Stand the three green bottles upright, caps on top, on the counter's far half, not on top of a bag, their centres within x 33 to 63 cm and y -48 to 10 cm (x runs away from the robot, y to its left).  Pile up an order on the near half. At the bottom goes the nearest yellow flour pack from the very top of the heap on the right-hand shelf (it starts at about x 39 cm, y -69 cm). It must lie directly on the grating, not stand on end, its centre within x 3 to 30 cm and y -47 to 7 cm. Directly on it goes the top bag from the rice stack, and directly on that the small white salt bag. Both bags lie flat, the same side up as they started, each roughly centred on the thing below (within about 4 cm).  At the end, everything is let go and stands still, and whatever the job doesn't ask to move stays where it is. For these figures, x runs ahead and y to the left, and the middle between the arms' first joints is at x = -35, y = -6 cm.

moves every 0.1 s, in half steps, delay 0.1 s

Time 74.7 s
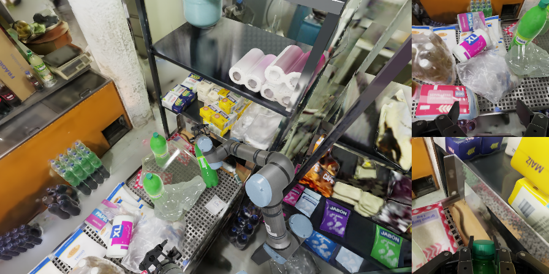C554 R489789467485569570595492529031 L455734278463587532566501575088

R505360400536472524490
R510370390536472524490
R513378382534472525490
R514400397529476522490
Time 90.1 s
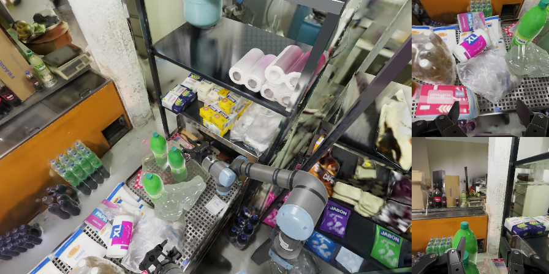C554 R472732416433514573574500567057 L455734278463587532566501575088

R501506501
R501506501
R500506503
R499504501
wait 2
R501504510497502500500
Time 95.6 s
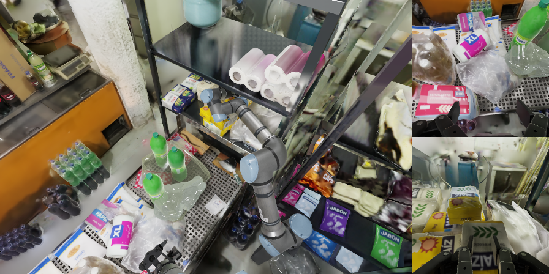C554 R555740522566544561570495428029 L455734278463587532566501575088

R528500536499510493500
R528500536500510494489
R528500536499510496489
R527500535499510496489
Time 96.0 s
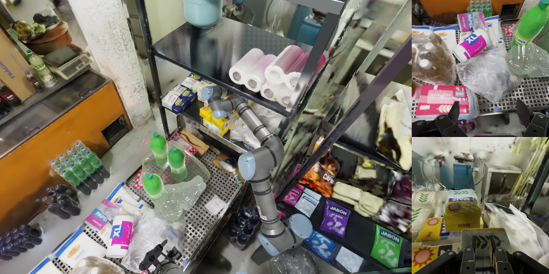C554 R558740527570542558566493426022 L455734278463587532566501575088

R526502534499510496490
R523502531499508496500
R520502528499508496500
R517502525500506497500
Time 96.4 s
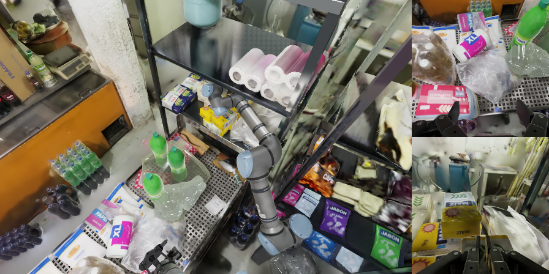C554 R561740530572542555564491423011 L455734278463587532566501575088

R516502520500506497489
R515502519500504497489
R513500517500504497489
R513500517
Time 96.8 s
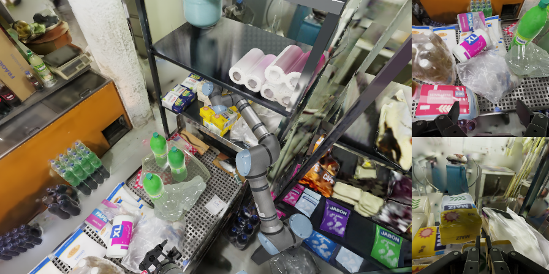C554 R563740533574541553561490422008 L455734278463587532566501575088

R512500516499504499500
R511502515
R511502512499504499500
R511502512
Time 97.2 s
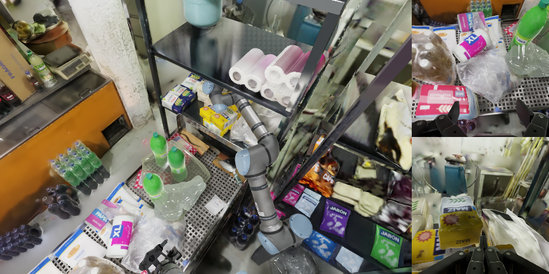C554 R564740535575540552560490421000 L455734278463587532566501575088

R510502510
R508502509500504497500
R508502509
R507500507
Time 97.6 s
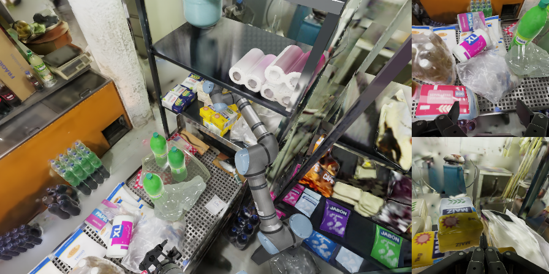C554 R565740536576540551559489420000 L455734278463587532566501575088

R507500507
R507500507
R507502507
R507502507499502499500
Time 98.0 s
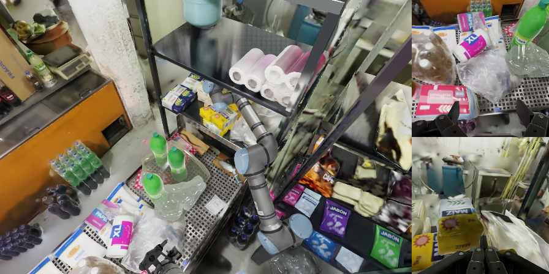C554 R566740537577539551558489420000 L455734278463587532566501575088

R507502507
R505502509
R505502509
R507502507500502500500
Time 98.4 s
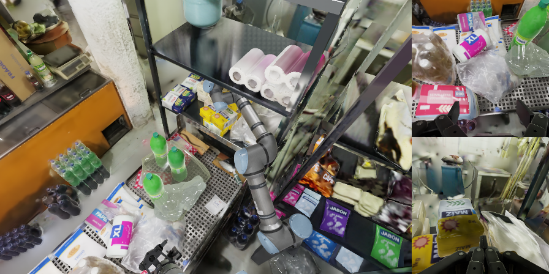C554 R566740538577539550558489419000 L455734278463587532566501575088

R505502506
R504502504
R503500503
hold
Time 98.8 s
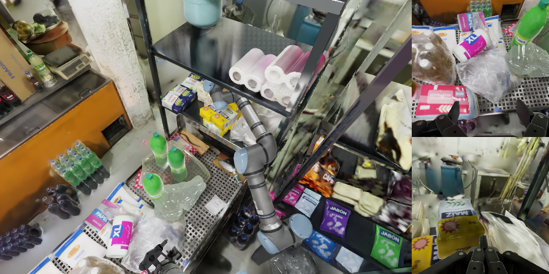C554 R567740539578539550558489419000 L455734278463587532566501575088

hold
hold
hold
hold
